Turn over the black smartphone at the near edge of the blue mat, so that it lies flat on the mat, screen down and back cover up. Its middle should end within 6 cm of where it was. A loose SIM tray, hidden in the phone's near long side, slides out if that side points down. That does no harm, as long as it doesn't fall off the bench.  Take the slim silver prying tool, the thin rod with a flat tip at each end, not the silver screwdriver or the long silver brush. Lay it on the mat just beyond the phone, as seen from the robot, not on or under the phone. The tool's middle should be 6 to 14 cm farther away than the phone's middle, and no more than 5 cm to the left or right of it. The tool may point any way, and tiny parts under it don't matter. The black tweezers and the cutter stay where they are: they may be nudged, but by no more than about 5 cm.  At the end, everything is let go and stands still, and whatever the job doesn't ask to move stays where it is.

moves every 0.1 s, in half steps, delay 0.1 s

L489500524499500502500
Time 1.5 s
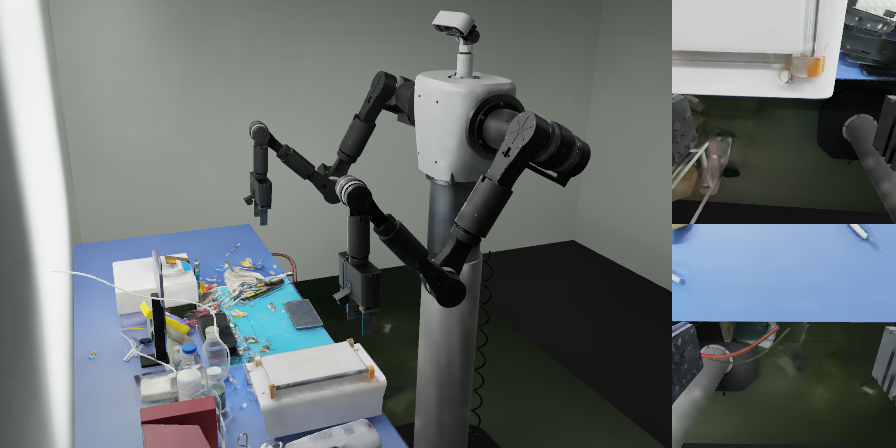C520 R440697788496600501468497595080e501679819 L515686583502600497466504594080e566675612

L474498544500500506500
R498496499 L460498571499504510500
L453498590498504512500
L453498598500504513500
L449498601500504511500
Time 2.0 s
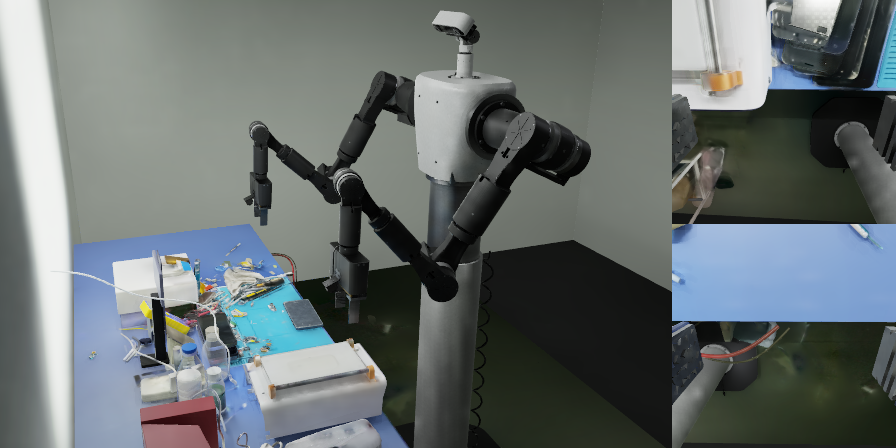C520 R440697788496600501468497595080e501679819 L505685601495600495468503595080e564676622

L449500601500504511500e496502537
L449500603500504511500e497502527
L453502596499504510500
L451504595499504508500
L452508600500504506500e488490523
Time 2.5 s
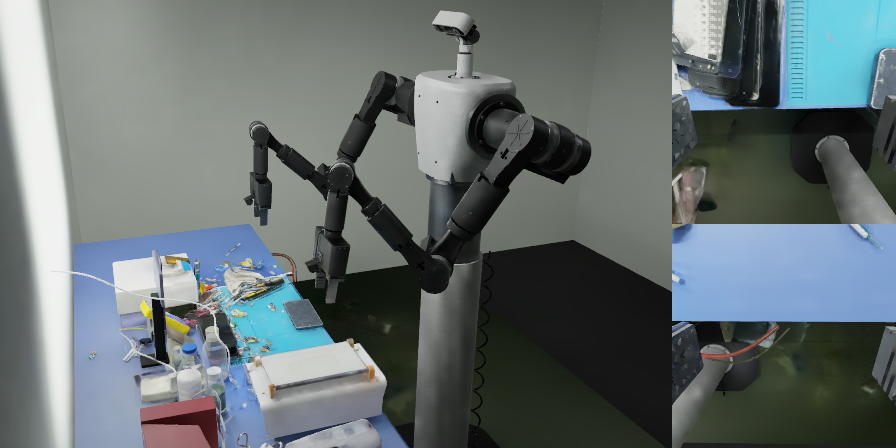C520 R440697788496600501468497595080e501679819 L492686627486599495471501596080e562675634

L451508602e483488511
L452510589
L450512595
L451512597e474476520
L451510595e469472508
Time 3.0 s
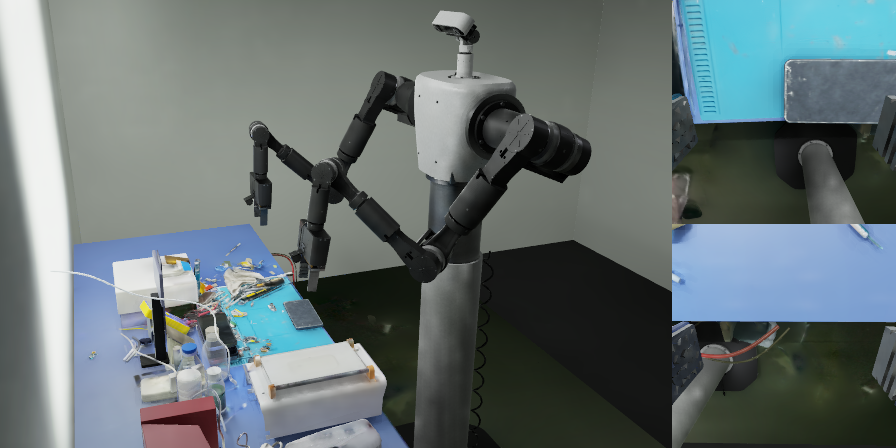C520 R440697788496600501468497595080e501679819 L481691655486599496471499596080e558672641

L461506569
L467504556
L480500531e486488493
L492496506e493496485
L494496494
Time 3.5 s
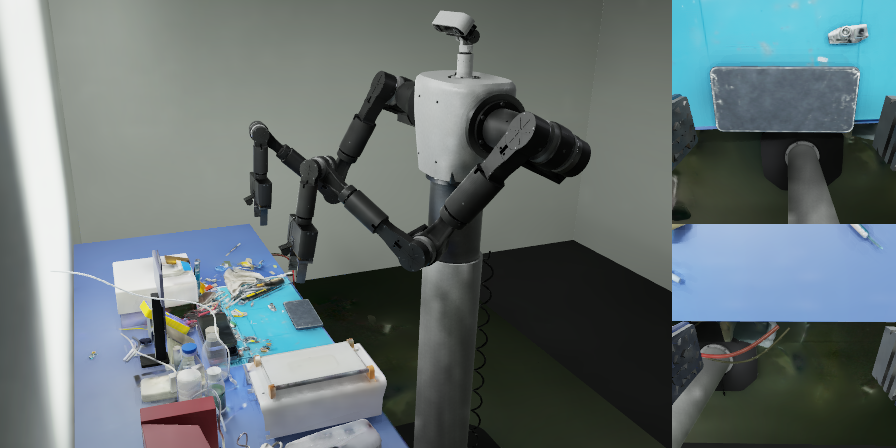C520 R440697788496600501468497595080e501679819 L476693667486599495472500596080e553667643

L495496496
L494496498
L494496498
L496498499
hold
hold
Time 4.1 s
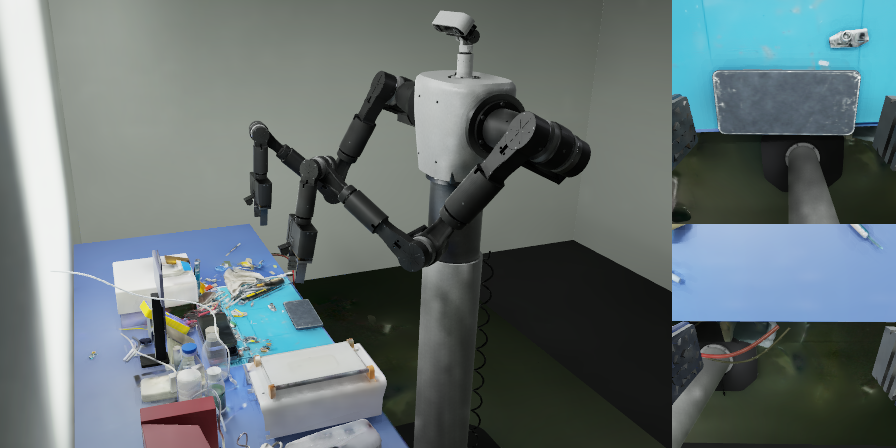C520 R440697788496600501468497595080e501679819 L475693666485599495472500596080e553667641

hold
L489518496
L477538494499500502500
L466560488e493498453
L459576485500498500500e488492445
L463582474
L473582482
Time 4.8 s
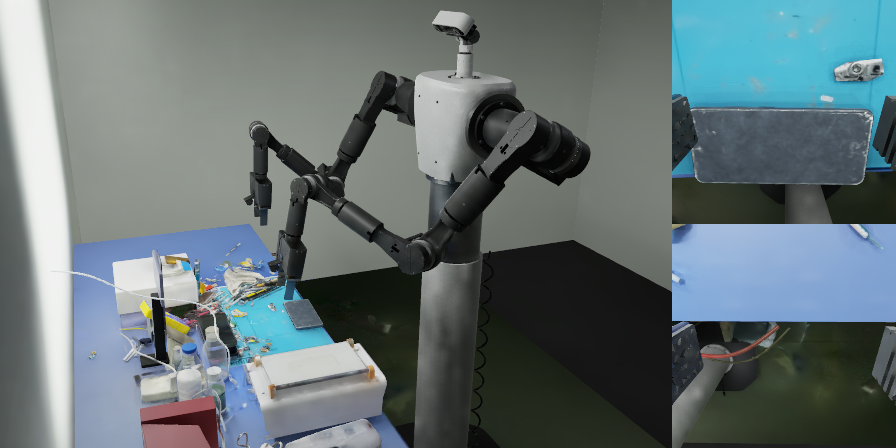C520 R440697788496600501468497595080e501679819 L466709664483598496471499596080e552666634

L488570492e499498468
L499556497e499498461
L500528489
L502508494
hold
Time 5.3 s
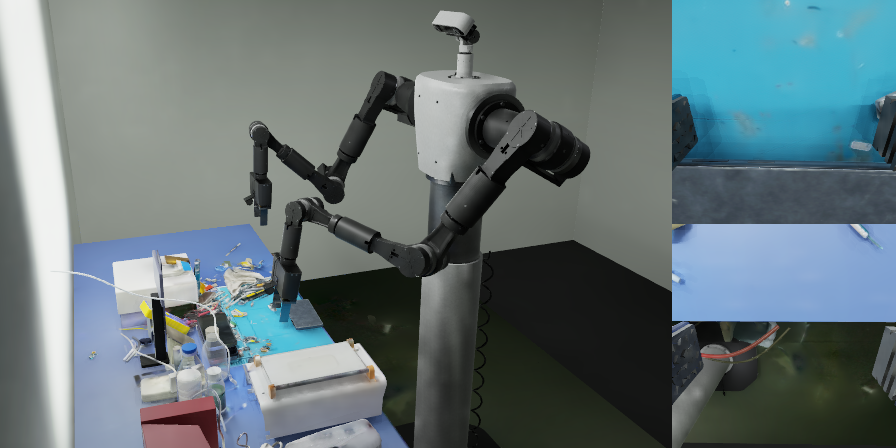C520 R440697788496600501468497595080e501679819 L464720663484599495471500596080e551666629

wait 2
L500502500
L499504502
L499504502
L500506500e492490476
L502506501e490488473
L499502491
L499504497
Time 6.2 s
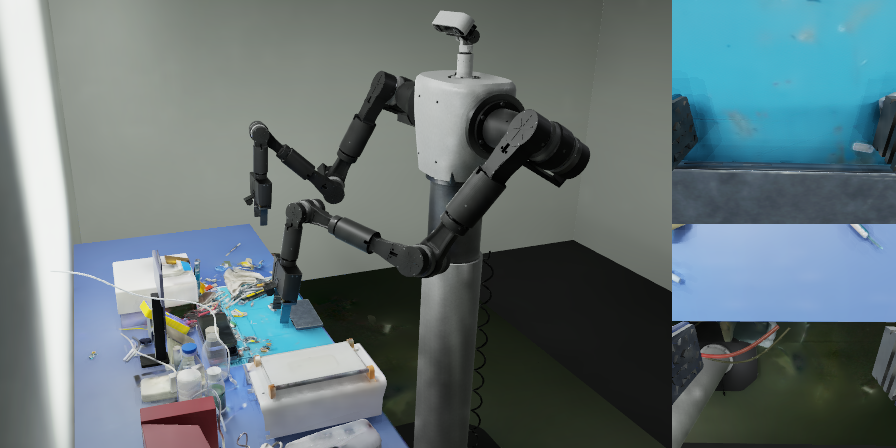C520 R440697788496600501468497595080e501679819 L464721663484599495471500596080e551665626

L498506499
L500506500
L500504500
L500504500e493492489
L500506500e493492489
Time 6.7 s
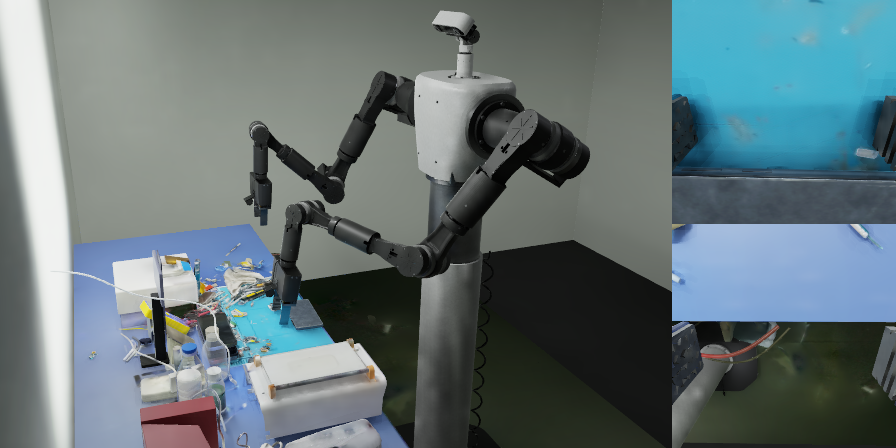C520 R440697788496600501468497595080e501679819 L464723664484599496471499596080e550665626

L499504496
L500500500
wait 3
L518498504
L533498508
L533500509
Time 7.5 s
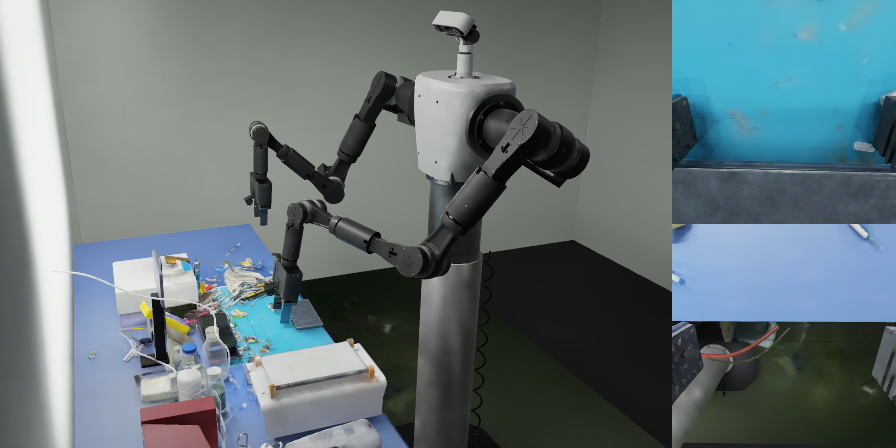C520 R440697788496600501468497595080e501679819 L467721664483598495471500596080e551665624

L529502508
L513480505
Re495496513 L497458501
Re494496517 L507450505486520510500
L525450509471540522500
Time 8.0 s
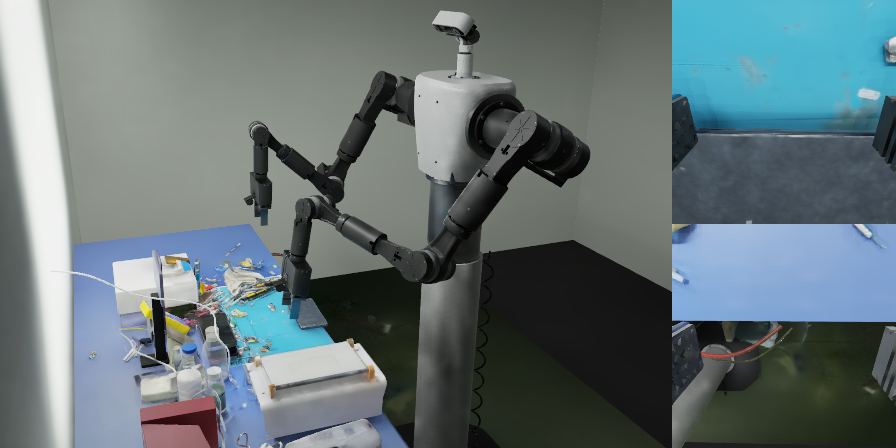C520 R441697788496600501468498595080e501679819 L471714665481598492476504597080e555669623

L541466515463550525491e538536490
L548482513459554526491e551546493
L554492521462554525491
L553490517461554526494
R490498499497486501500 L554498521460550524493e654598576
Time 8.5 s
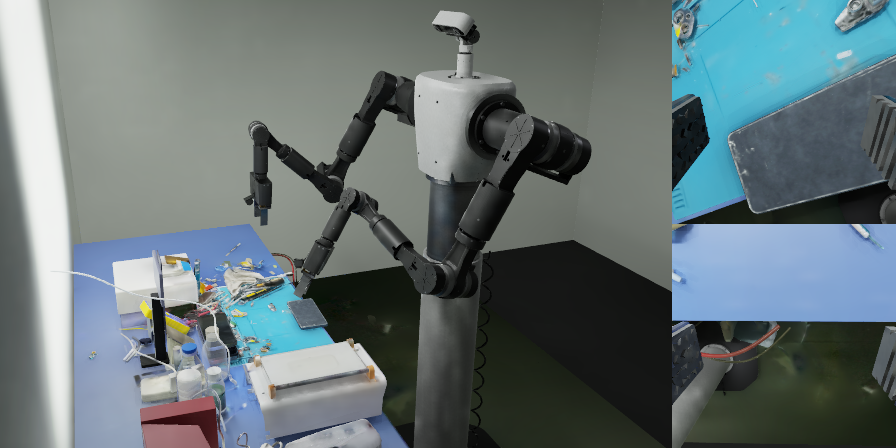C520 R440697788496600501468498595080e500678822 L480705667447581474518541589068e570679624

R479494499494470504500e483486536 L560506523458548521494e669588575
R463492502494456506500e475478553 L558516523457542521494
R451492506493444508500 L551522518452540521495
R446498504491438507490 L544530513444536520495e633532515
R444504503488436509490 L542538508441530522500e611520497
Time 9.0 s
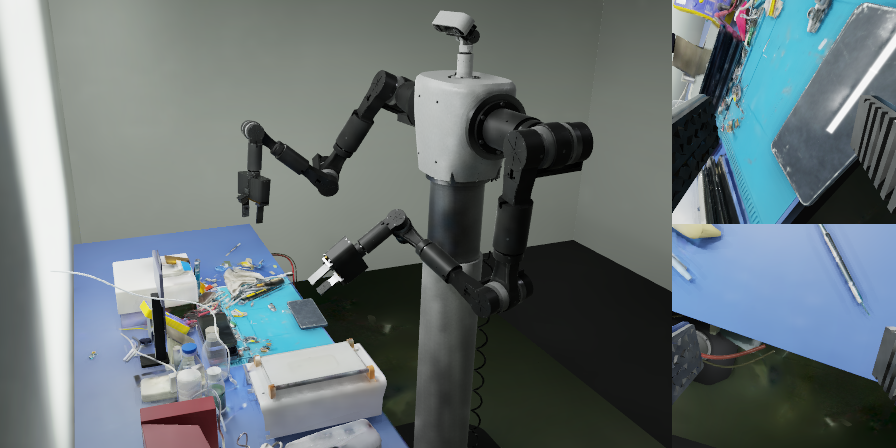C520 R431696787492599490429502570074e495674830 L489705671419550471533581549059e603695633

R446514504491442507481 L535550508441526522500
R451522506494450506484 L528554506443524522500
R460520505494460504483 L510556501460516518500e531502477
R466518505495468502487 L499560496479506512500e522502504
R480510502497484501495 L499536496492500504500
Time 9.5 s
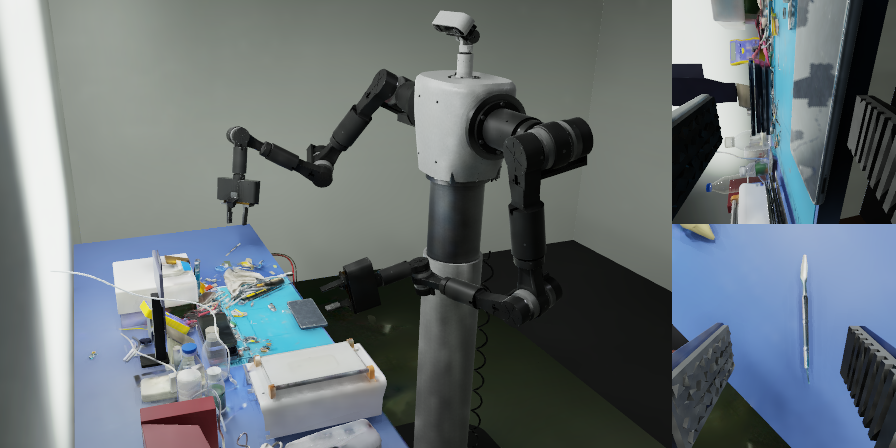C520 R420700787493598479406501535048e491669838 L494716672407523471521597508058e617698628

R495502502 L503514499
hold
hold
hold
R499518504500500500491 L485500495500500500495
R496538511500502500491 L472500490497500501495
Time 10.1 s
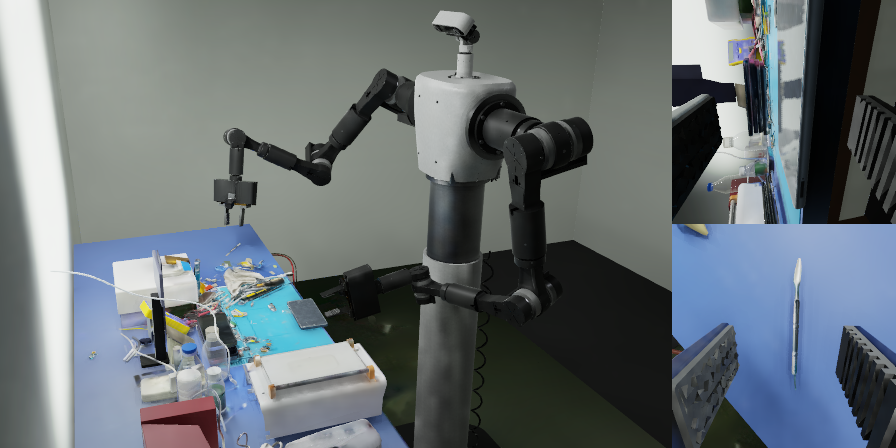C520 R417701788493597478405500531041e491668839 L494719672407522470521598507055e618698630

R497560516498504499484 L466498488e505500523
R498576518498506499486 L466498488e514500533
R502568513501504498494 L482500490503498499460
R504554506 L497500497501500498460
R502528501 L500500500500500500463e519500519
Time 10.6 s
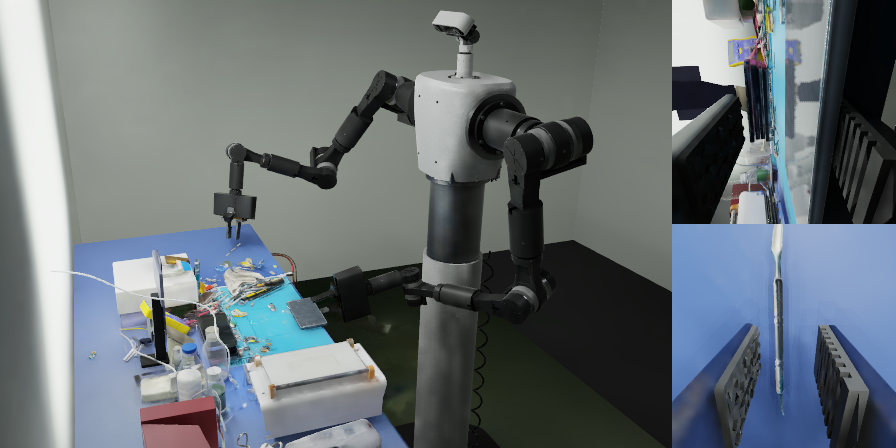C520 R415716791492597478406500534025e495672840 L487719670407521470520598506019e618698634

R503510499 L500500500500500500481e518500521
L503504499500500500493
L500500500500500500493
L500500500500500500493
hold
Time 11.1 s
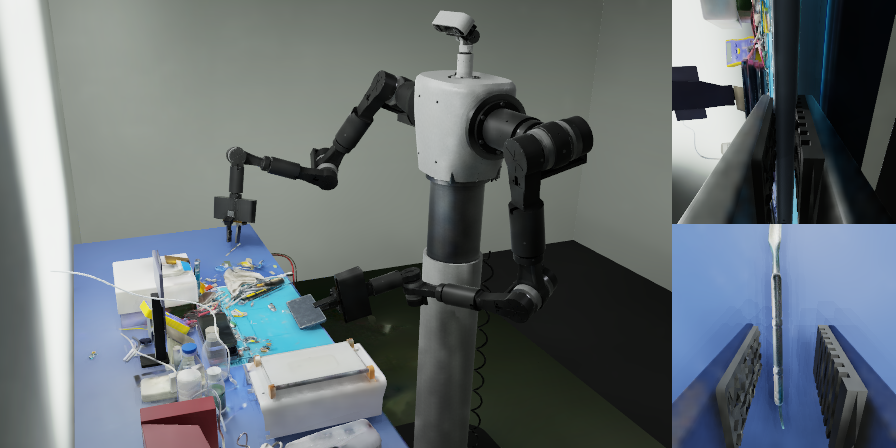C520 R416717791492597478406500534025e496672840 L487719670407521470520598506008e620698636

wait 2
R502500501
R503502499
R503504499
R504504499
R504504499
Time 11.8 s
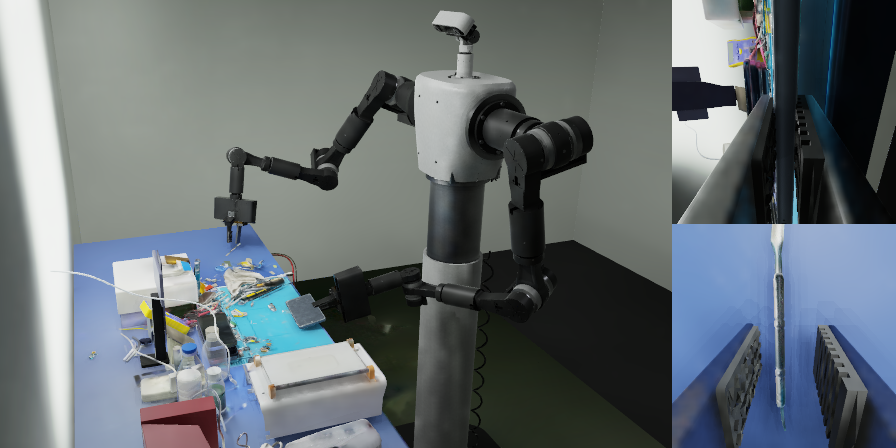C520 R416718791492597478406500534025e496673840 L487719670407521470520598505008e620698636

R503504499
R503504499
R504504499
R504504501
R502504501
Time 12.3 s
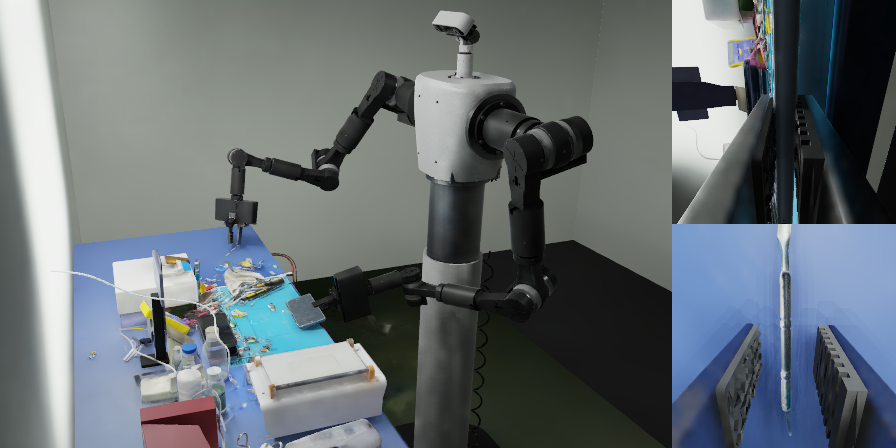C520 R417719791492597478406500534025e497673840 L487719670407521470520598505008e620698636

R500506500
R502506501
R503504499
R501504498
R500504500
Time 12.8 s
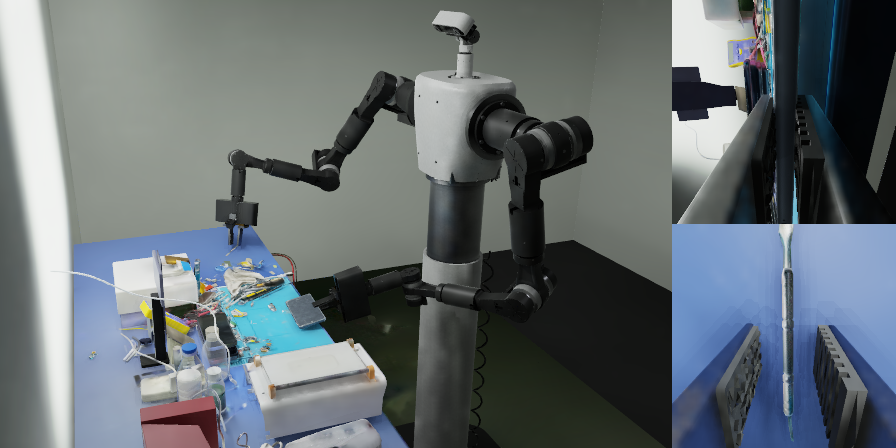C520 R417720791492597478406500534025e498674840 L487719670407521470520598505008e620698636

R502504501
R500504500
R500504500
R500504500
R500504500
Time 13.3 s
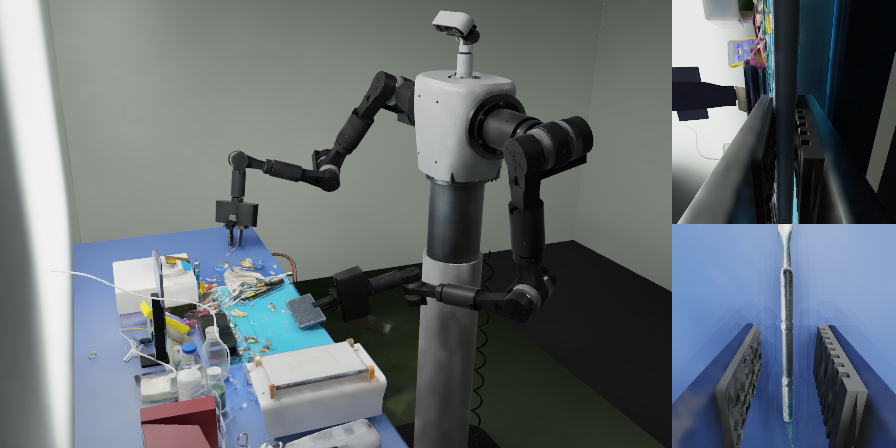C520 R417721791492597478406500534025e498674840 L487719670407521470520598505008e620698636

R502506501
R502506501
R500504500
R500504500
R500504500
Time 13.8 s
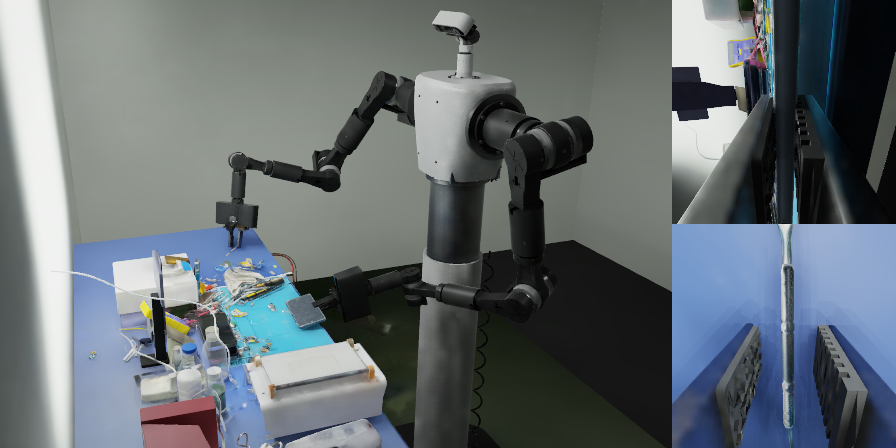C520 R417722791492597478406500534025e498674840 L487719670407521470520598505008e620698636

R500504500
R500506500
R500500500
R500500500
R500498500
R502496501
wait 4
R500502500500500500476 L496478499510498501493
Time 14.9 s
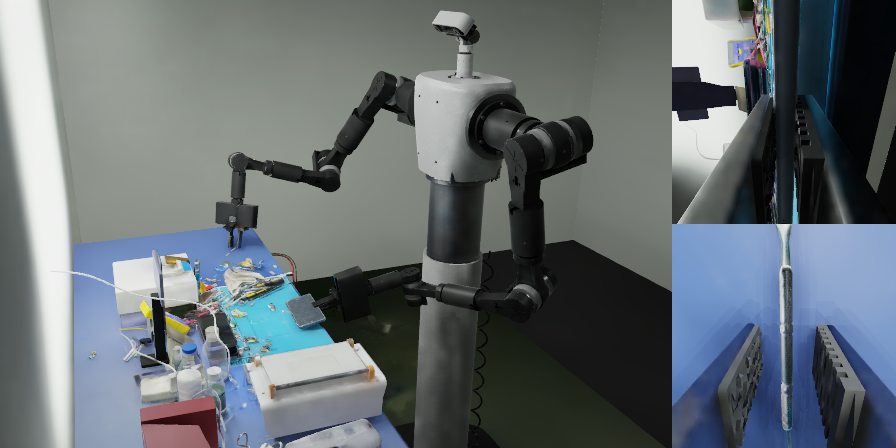C520 R417722791492597478406500534024e498674840 L487719670407521470520598505008e621698637

R500502500500500500476 L494458498518496504493
R500502500500500500492 L491434495535490508493e522498540
L490420492551488512493e524496551
L493432489557486514493
L494448487556484516493
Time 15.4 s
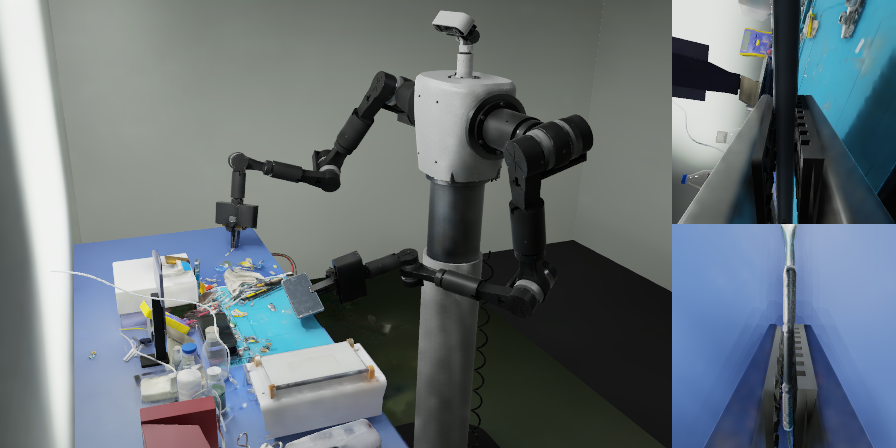C520 R417722791492597478406500534005e498674840 L485703668407524471510591541008e624697644

L494464487548486513493
L495472490543488511493
R500476500 L494476492552486514493
R500452500 L493476491560482517493e494498511
R498422495 L493482491562480518493e489498507
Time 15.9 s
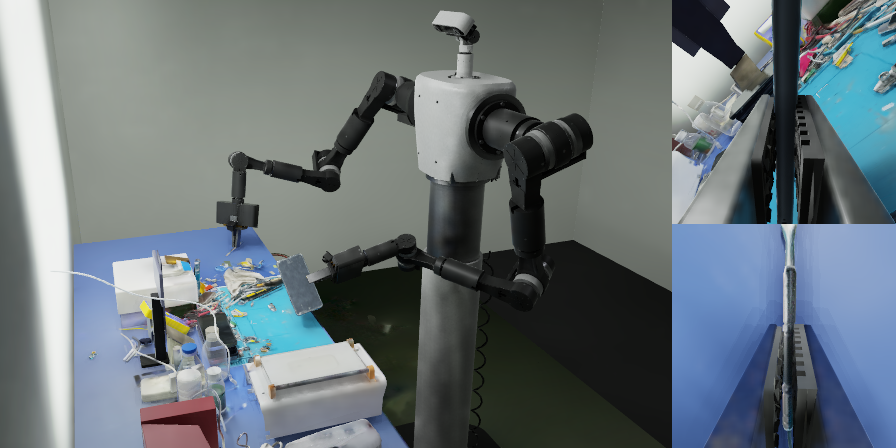C520 R419719791494597478406501533005e497673839 L484697666409527470491559580008e625696651

R499402491499498504496 L489482494561482519493
R505418455499492508496 L491488495559480519493
R515440421500486511496 L491492495559478519493
R524466396500482513496 L492496497553482517493e481502493
R525480388500482513496 L494498498546484514493e476504477
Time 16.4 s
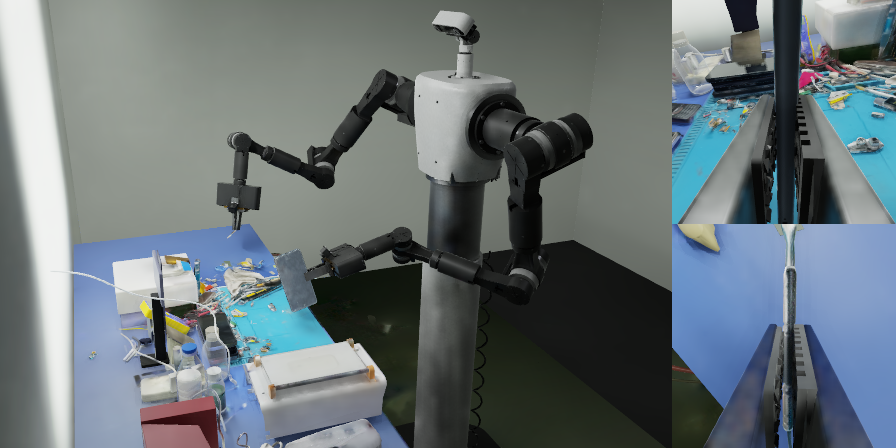C520 R422701777489597478403495526005e493671834 L482694665410529468467503594008e624695656

R529488387500482511496 L491496497548484515493
R529488387500480513496 L491498497555482517493
R530488385500480513496 L492504497559478519493e487500500
R531488388499482510496 L495508496559478519493e481502487
R532490386499482510496 L491508497558478521493
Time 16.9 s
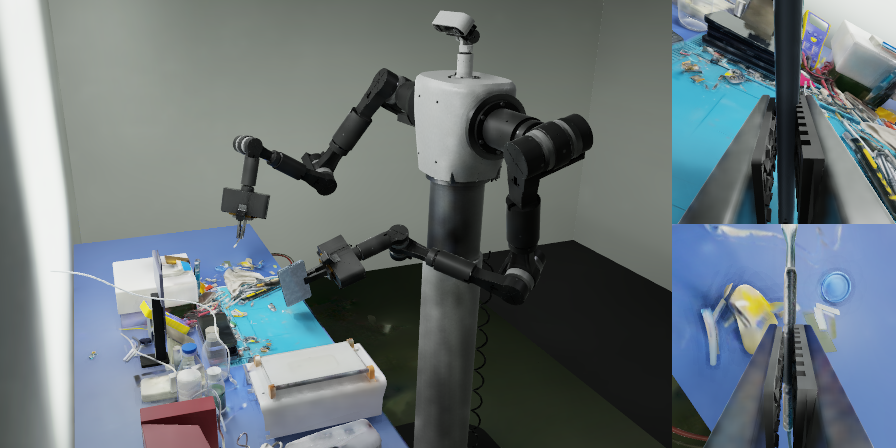C520 R428699752483596476402485511005e493672821 L480694664411531466455456577008e621695655

R530494385500482511496 L493514495559476519493
R531496384500482511496 L497520497553478517493e486502491
R533496384499482510496 L499524496546480514493e481506470
R533500384499482510496 L495522496541482515493
R533502384500482511496 L497526497543482515493
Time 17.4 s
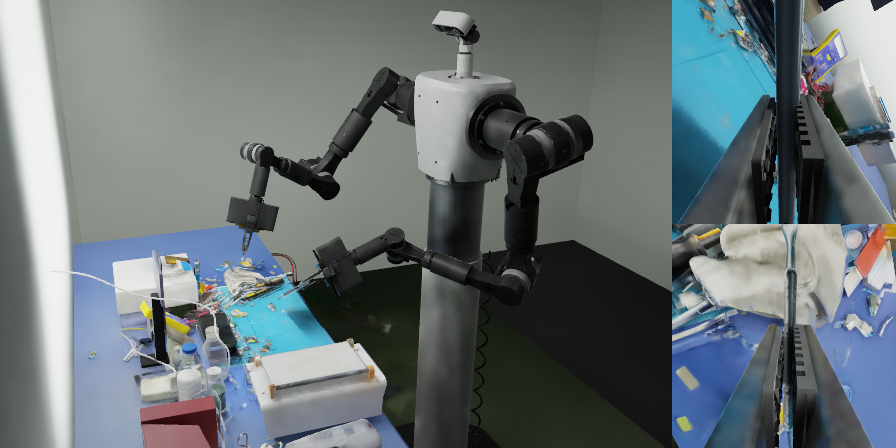C520 R436699720476593473404474495005e495670803 L479699662413534464455416530008e619695654

R534502387501484509496 L499542496548480515493e493502485
R532502386499484508496 L502554494550478514493e493504478
R532502386499484510496 L499552496538484513493
R534502387500484511496 L500554500526488509493
R530502404500486506496 L500544500514494503493
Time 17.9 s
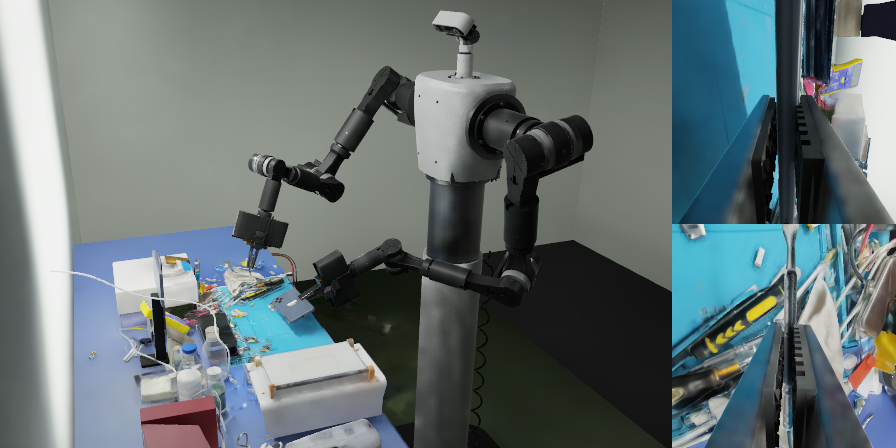C520 R443701692471591470408465481005e498667787 L478712662415537463465407488008e618695653

R525500424499490504496 L500530500
R512498460501494504496 L501514498
R507496486
hold
hold
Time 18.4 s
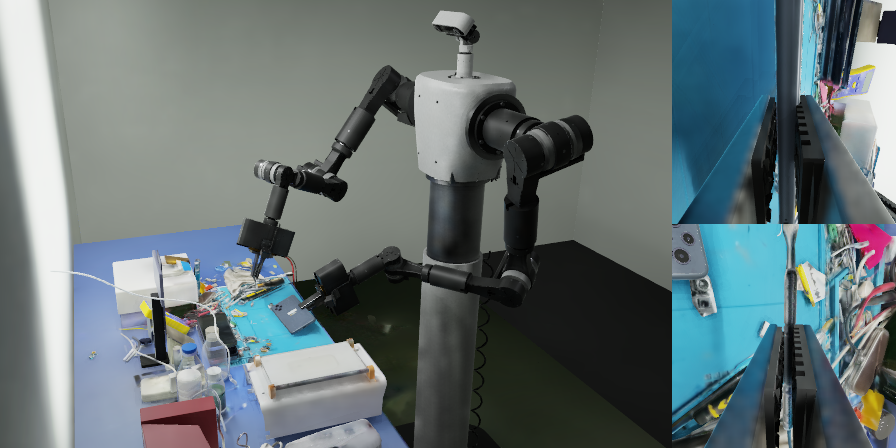C520 R446700682471590468410463477005e500664778 L479715662415538463465408485008e619695653

hold
L503490497502498501493
L506480494
L512486485
L518500479
L514510486
L505516493
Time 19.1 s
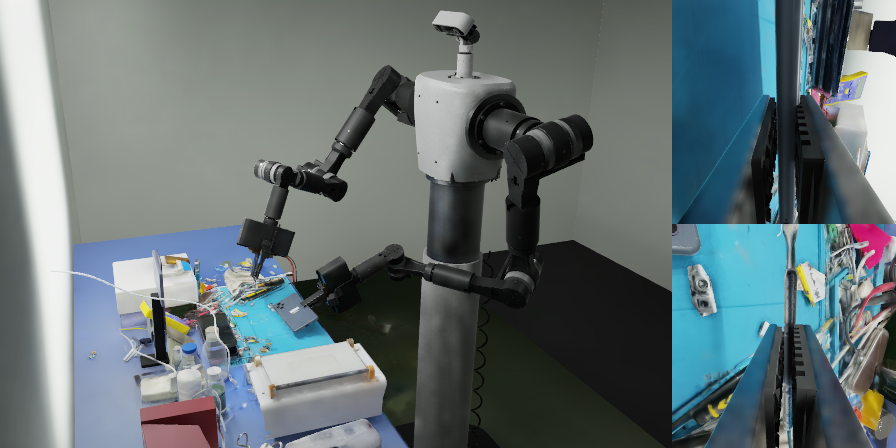C520 R446700682471590468410463477005e500664778 L481713658415538463466407485008e621696652

L501510498
hold
hold
hold
L498502499500500500515
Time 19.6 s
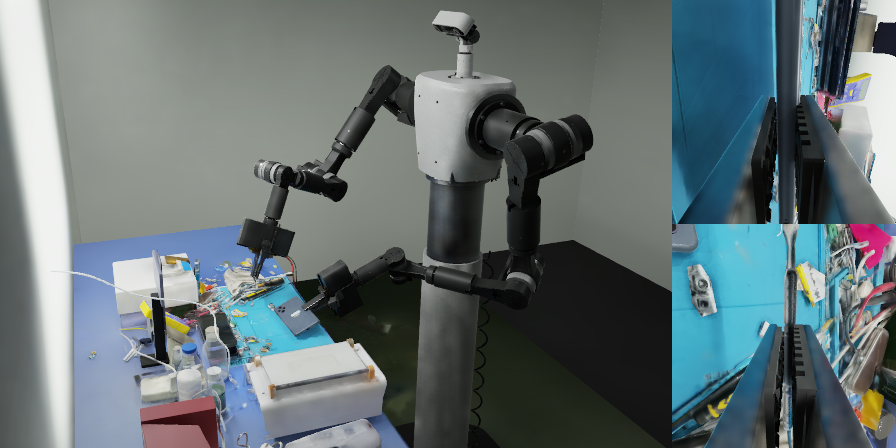C520 R446700682471590468410463477005e500664778 L481715658415538463465407485008e621696652

L498502499500502500515
L498500499505502487517
L497498497511500474509
L496496501518498466509
L497498503520498461506e431490516
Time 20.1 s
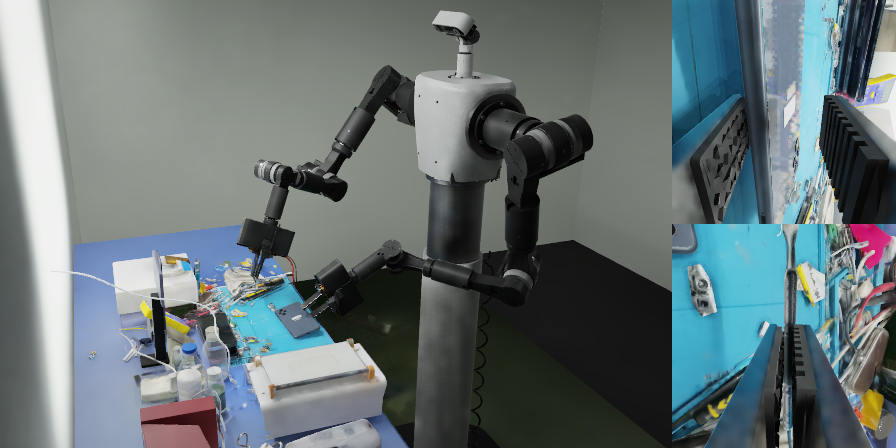C520 R446700682471590468410463477005e500664778 L482718658424556467448417479036e617695655

L496494505523498459500e414490497
L496494505518502460500
L504488506511500481500
L515488512e490506467
L527500514e502514446
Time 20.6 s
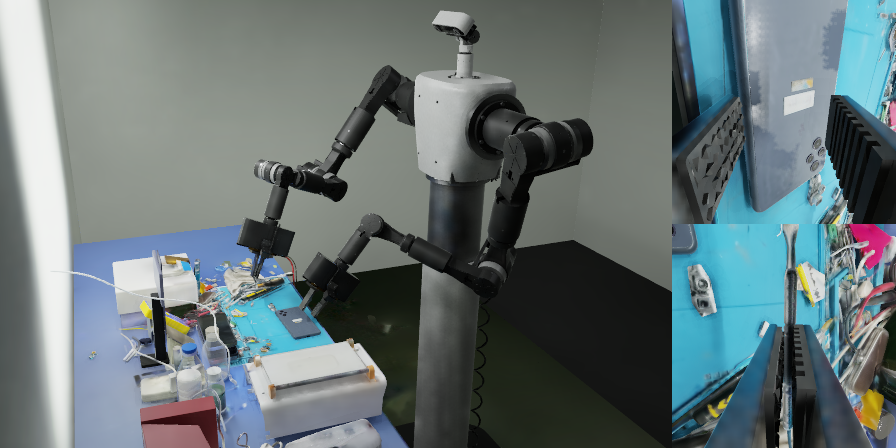C520 R446700682471590468410463477005e500664778 L485717660442578475429437467037e604692658

L528504510
L514500507
L503502503e500504483
L500500500e495502483
hold
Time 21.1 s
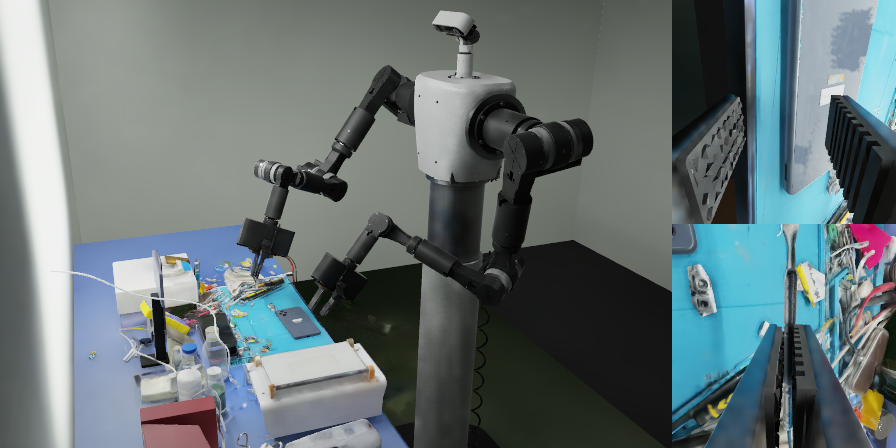C520 R446700682471590468410463477005e500664778 L489717661442578475429437469037e606694652

hold
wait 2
R505506480501496498496 L518494509
R511510457501492498496 L536488517
R518514436498490499496 L556478526500502500506e529508491
R523516423498488499496 L572472532500502500506e536508494
